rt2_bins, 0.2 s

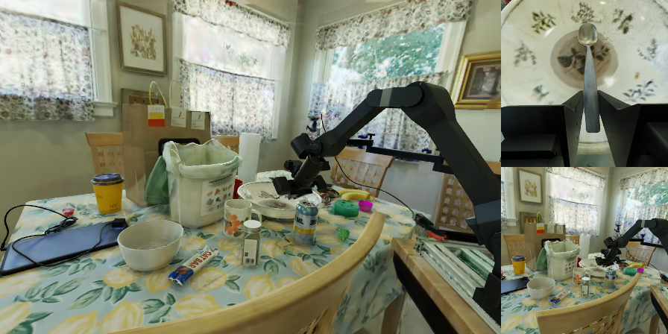R 320 -436 89, 29 -49 -82, -86 -51 0, 14. Camera 365 348 356, 14 -97 -21, -99 -16 7

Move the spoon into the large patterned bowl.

0 129 128 120 128 128 128 230
